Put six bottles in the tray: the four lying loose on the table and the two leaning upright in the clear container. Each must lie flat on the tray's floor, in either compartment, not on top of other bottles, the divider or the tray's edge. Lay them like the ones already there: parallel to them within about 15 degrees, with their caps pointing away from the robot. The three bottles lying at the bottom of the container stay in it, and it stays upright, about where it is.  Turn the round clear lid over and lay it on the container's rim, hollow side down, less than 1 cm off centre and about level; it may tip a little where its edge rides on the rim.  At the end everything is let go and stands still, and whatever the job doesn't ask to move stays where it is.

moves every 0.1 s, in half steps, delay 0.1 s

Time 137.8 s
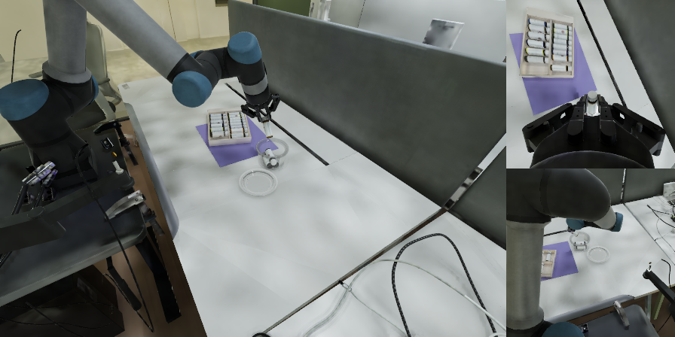C542 R507603435522591535597474505020

R380508568409650551490
R374528571416654566490
R370544575421658579490
R365568580430660593490
R363586583440664603490
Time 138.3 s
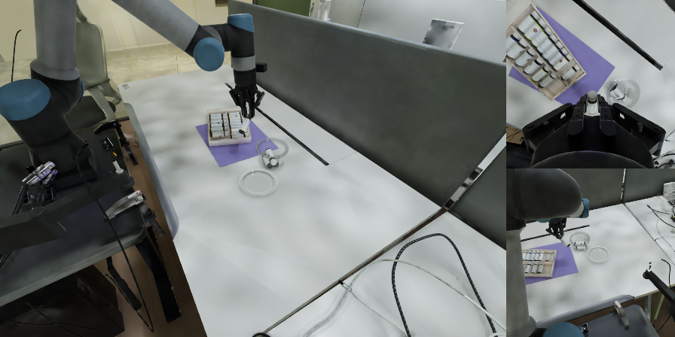C542 R492606445502599488585492448020

R366600582448654602490
R373608576457642597490
R397596562467610577490
R425580546476576554490
R453552527486546534490
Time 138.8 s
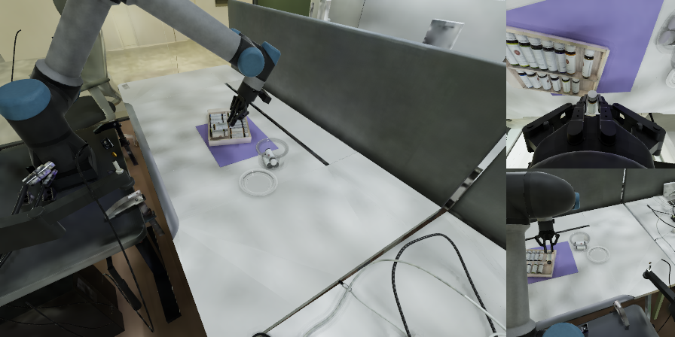C542 R474621456446583485529502404020

R474532515491524518490
R487516506495512509490
R494508501498506505490
hold
hold
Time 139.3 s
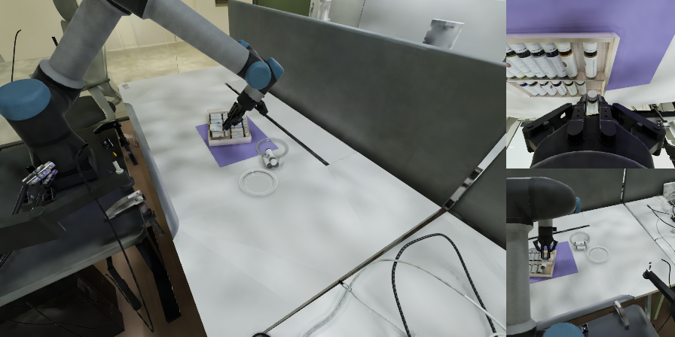C542 R470626459435576490515500401020

hold
hold
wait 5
R504510500
R507520501501500502490
R507530501
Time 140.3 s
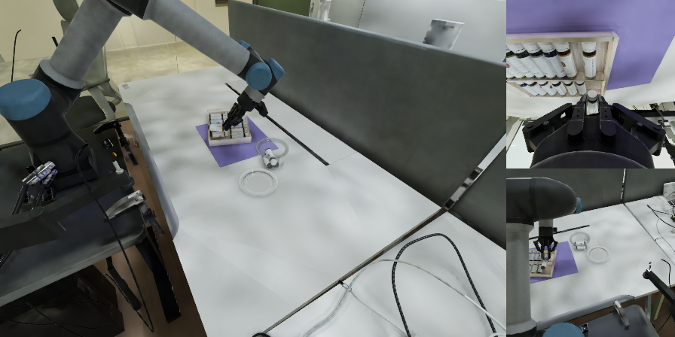C542 R470627459434575491514500401020

R504536500500500504490
R503534501
R503530501
R504524500
R507518501
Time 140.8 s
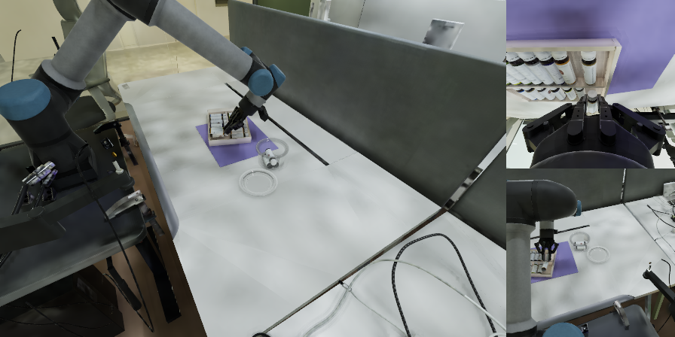C542 R470631459433574491514500401020

R509512500501500497490
R510508502500500496490
R507508501501500488490
R503506501502500481490
R500506500502500472490
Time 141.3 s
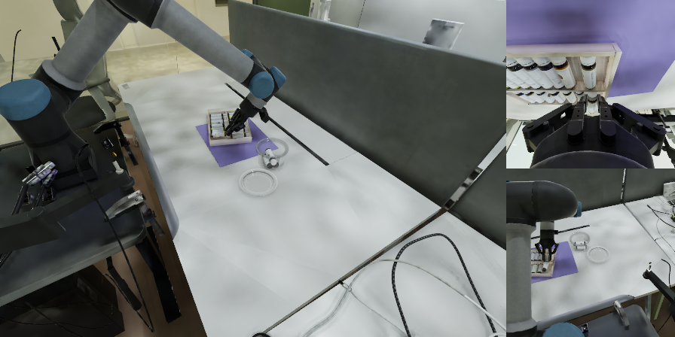C542 R472633459434575491514500401020

R498504501504500467490
R498502501504500467490
R498500501505500469490
R498498501502500477490
R498496501501500484490
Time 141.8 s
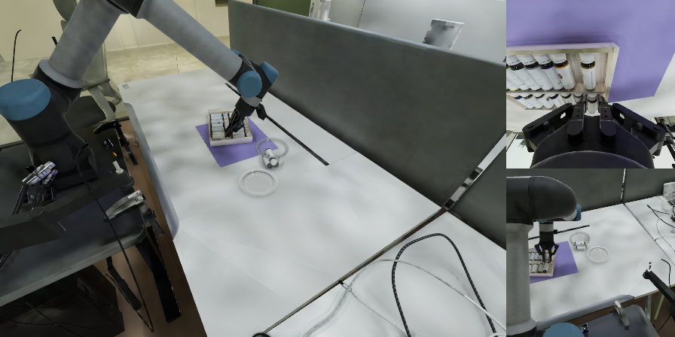C542 R471635459446584493514500401020

R501496502502500490514
R501494502500500496508
R501494502501500497508
R501494502501498497508
R498478501
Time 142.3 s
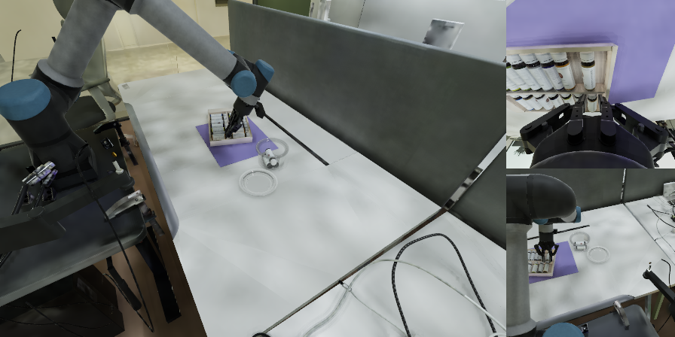C542 R471635459450586493514500401027

R498462501
R504438489499500498507
R508418476500500496507
R525426432501502488507
R543440392502502481507
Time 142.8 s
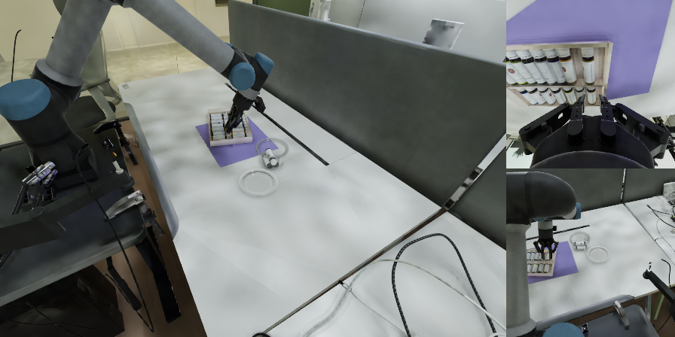C542 R472628458452587493514500401031

R560458350503502474500
R572470320505502469500
R579480303505502464500
R582486292504504462500
R584490287503504461500
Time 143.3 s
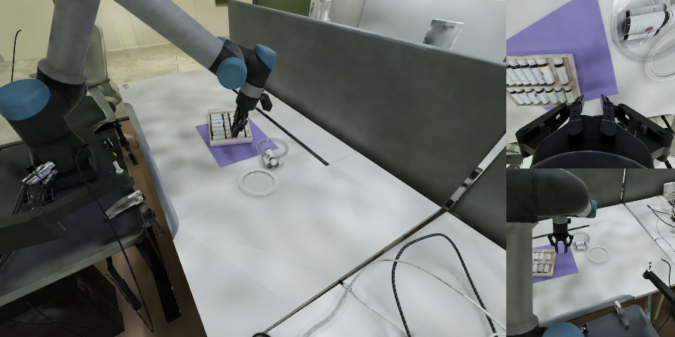C542 R481621436465593496513500401035

R584494287503504461500
R583500285505504460500
R583504285505504460500
R582514290504502462500
R579522298505502464500
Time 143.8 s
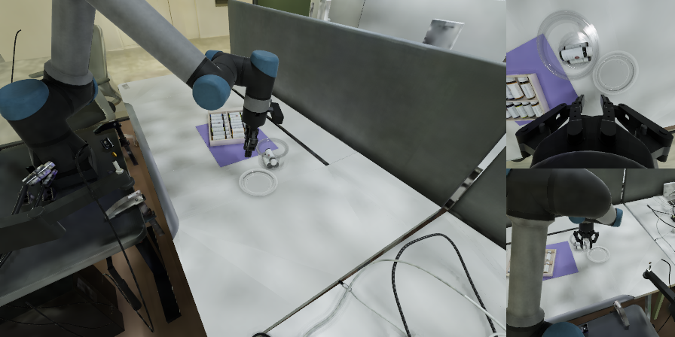C542 R494620405485599498511500401035

R563528335502502472500
R549534369502502481500
R529532414501502488500
R516526447
R508518471
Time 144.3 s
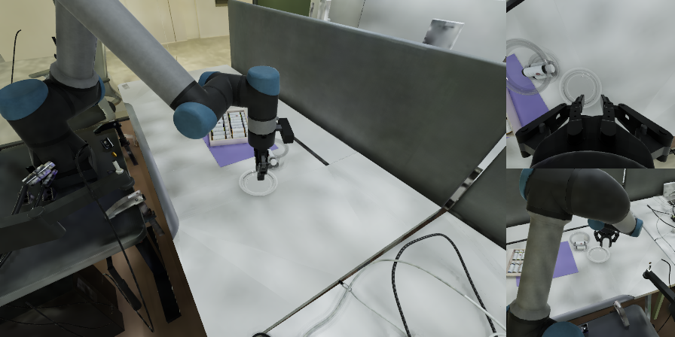C542 R504623382499600499510499400035

R504514485
R501512493
R500510496
R499508498
R500506500
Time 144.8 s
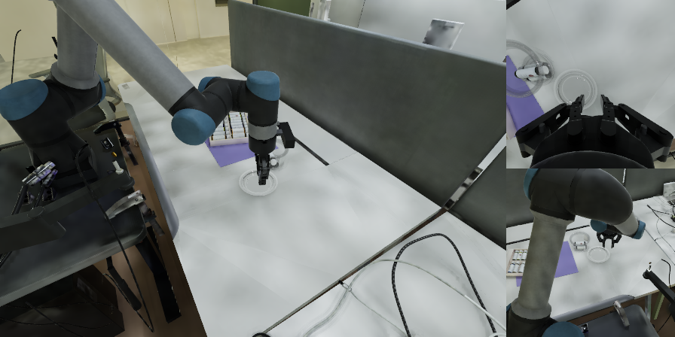C542 R504624379500600500510500400035

hold
hold
hold
hold
hold
R499510498500500500489
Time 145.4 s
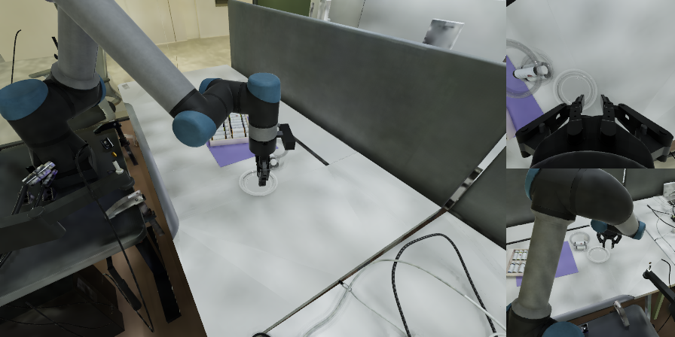C542 R504625379500600500510500400035

R498524496500500500489
R498552492500500500489
R496578488
R495584489
R495582489
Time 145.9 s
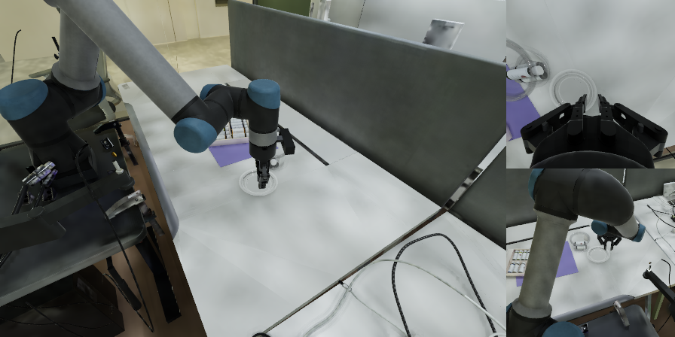C542 R505630378500600500510500400024

R495566494
R496552496
R496536497500498500476
R495522498500498500476
R496514500500498500476
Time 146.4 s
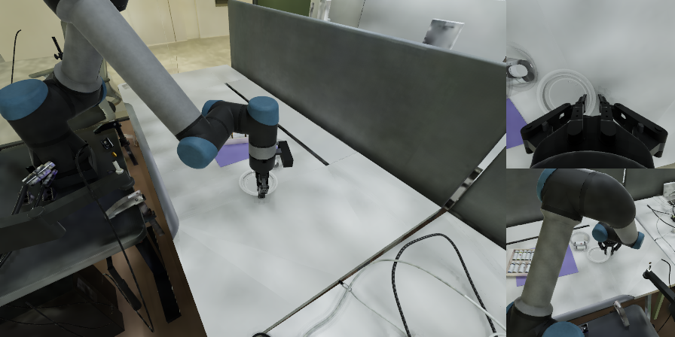C542 R504639377500600500510500400024

R496508500
R496506500500500500488
R496504500
R496504500
R496504500
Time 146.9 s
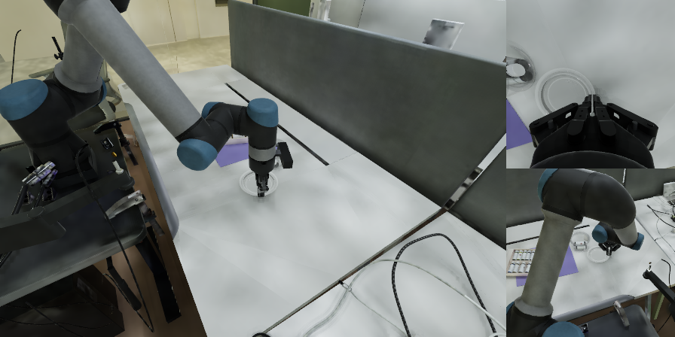C542 R504640377501600500510500401004

R496504500
R496504500
R496504500
R496504500
R496504500
R496504500
R496504500
R496502500
R492490493
R488476484
R486434480
R487394478
R492358484
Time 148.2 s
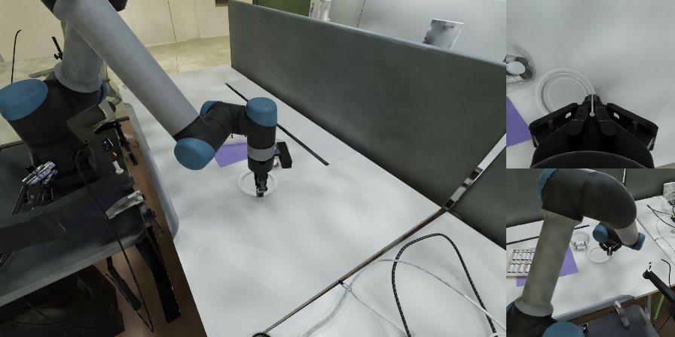C542 R503638376500600500510500401004

R496336488
R517358525
R535384558
R560420609
R582448647
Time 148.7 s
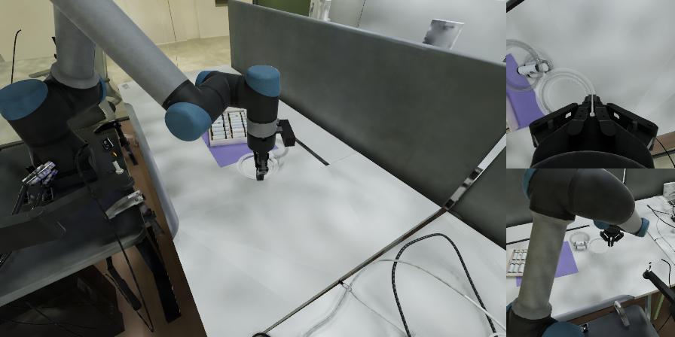C542 R504619377499600500510500401004

R587472658
R585492659
R564518620
R543538583
R525544550
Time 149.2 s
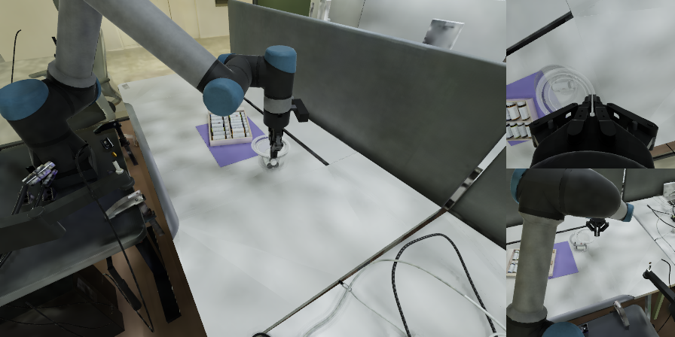C542 R515616398500600500510500401004

R513542527
R509530513500500500521
R506516508500500500521
R504508504500500500521
R504502504500500500521
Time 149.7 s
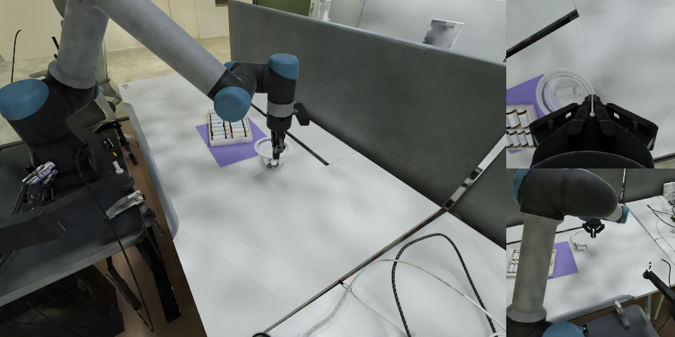C542 R517621402500600500510500401009

R504482503502500499510
R504464503
R505454491535500503512
R505448479567500505512
R507452465605500509512
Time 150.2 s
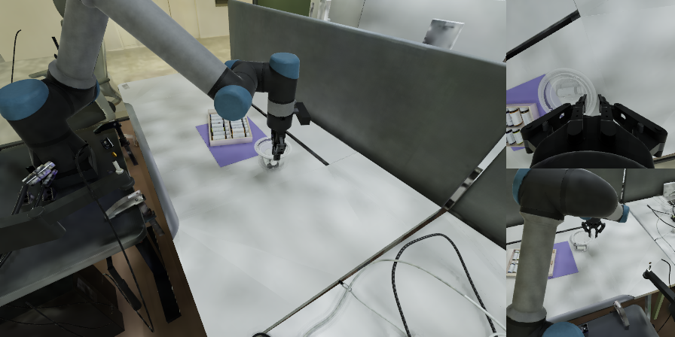C542 R517620403499600504510505401024

R509456455633502512512
R510462457625502510500
R511468459609504509500
R511474468575504503500
R509482478546504502500
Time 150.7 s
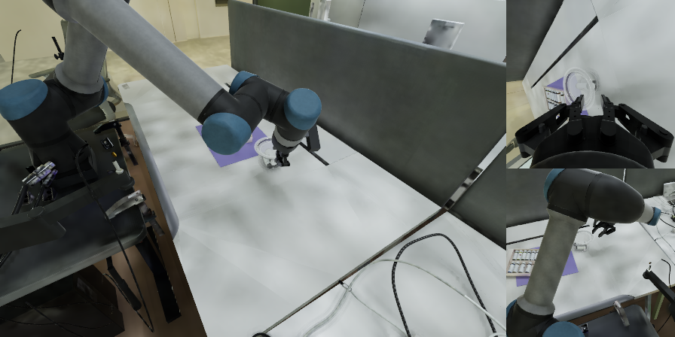C542 R518615398492581559508559420036

R506488486525502501500
R503492492512502501500
R502496495
R501496497
hold
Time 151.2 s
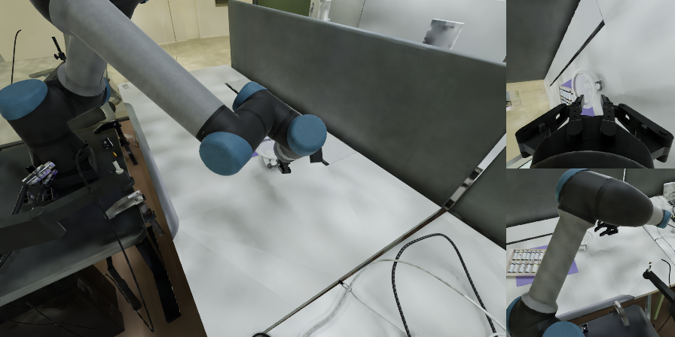C542 R518614396492571570507571430036

hold
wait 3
R500506500512500501500
R500510500523500502500
R499526498558500505500
R498538496589500509500
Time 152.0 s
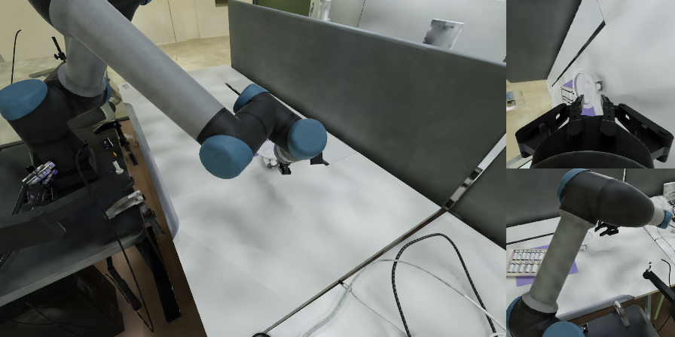C542 R519614396492567574506574433036

R497548499613500511500
R499552503626502511500
R500544522603504509500
R498538541577506507500
R498528546552506506500
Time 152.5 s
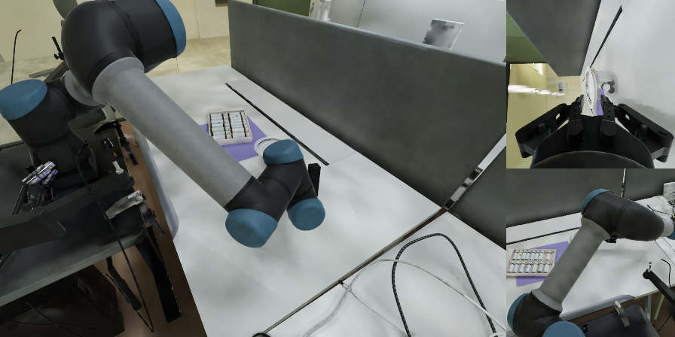C542 R518620397488523597502597477036

R498518546529504504500
R499512534514502502464
R498506523507500501464
R498504514504500500464
R500504509
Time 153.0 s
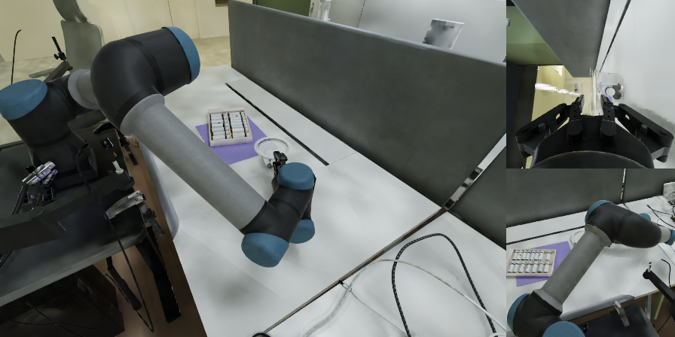C542 R517623402490506599500600494029

R499502507500500500477
R500502504500500500489
R500502504500500500488
R499502503500500500488
R499500503500500500488
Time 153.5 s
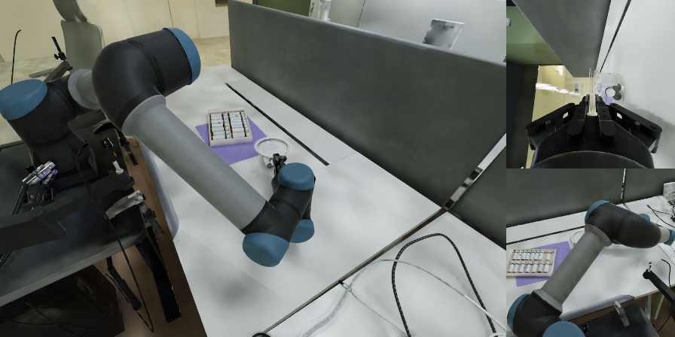C542 R517623403490505599500600495012

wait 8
R501480497
R501462497
R502434499504498471490
R500412500506498444490
R500412500509494397490
R500420500514492361490
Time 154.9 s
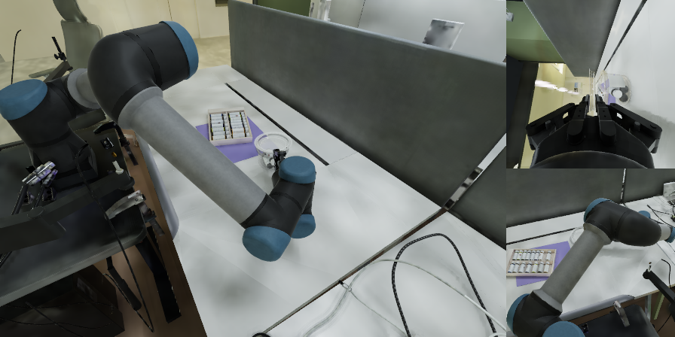C542 R518617403490505599510599496012

R501434502516492334490
R501446502520490319490
R499458503520490310490
R499468503521490302490
R502478504522490295490
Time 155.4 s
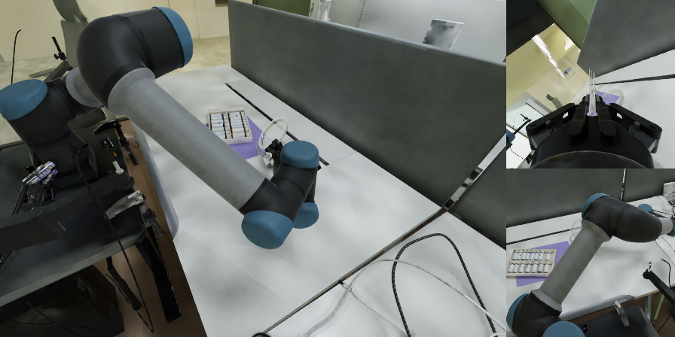C542 R518608403490505599577563505012

R502488504523490288490
R502500504525492280490
R502510504526492273490
R502522504527492266490
R502534504528492259490
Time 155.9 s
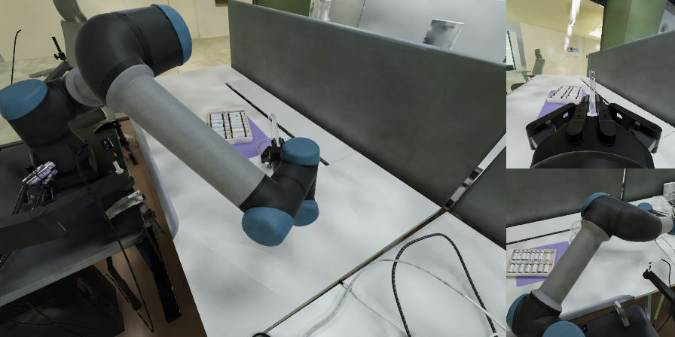C542 R517606403490504599598481510012

R502548504529492256490
R502562504529492256490
R502582504525492289490
R501598502522494324490
R501598502517496362490
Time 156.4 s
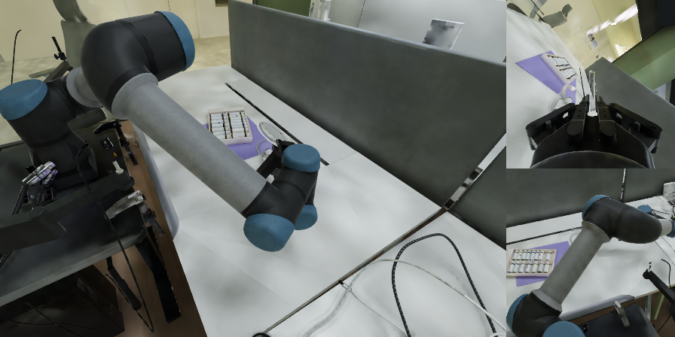C542 R518610404490503599549413507012

R501590502512496403490
R500568500507498438490
R500544500504498467490
R500526500503500483490
R498516501501500493490
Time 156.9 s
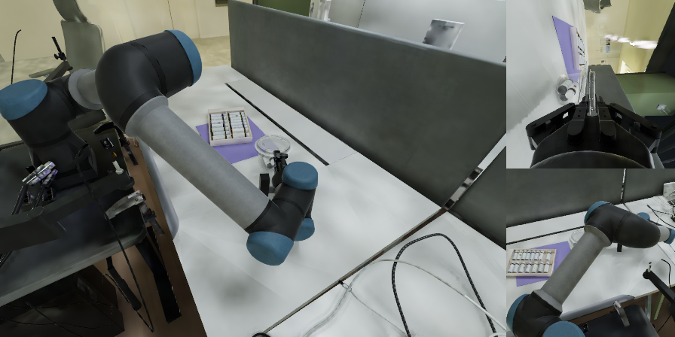C542 R518621404490502599502400502012

R498510501
R498508501
R498508501
R498506501
R500504500
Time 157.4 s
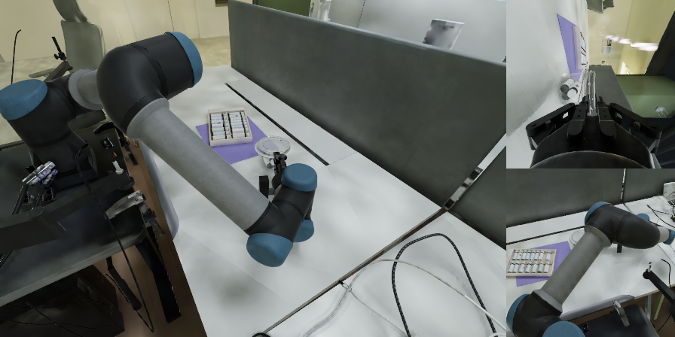C542 R518622404490502599500400502012

hold
hold
hold
hold
hold
R501498502500500500538
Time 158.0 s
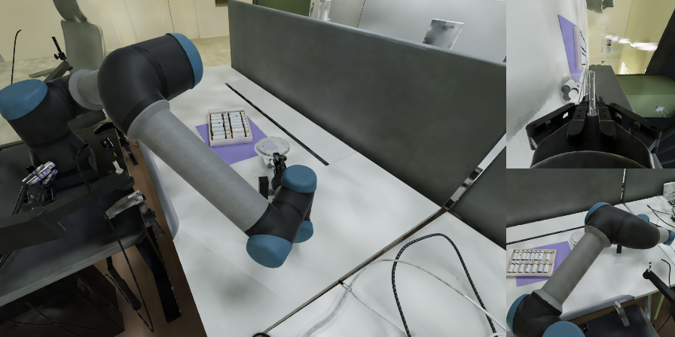C542 R518623404490502599500400502012

R501500502497500499538
R501504502493500499538
R499508503488500499538
R501506493486500498529
R503504483483500497514
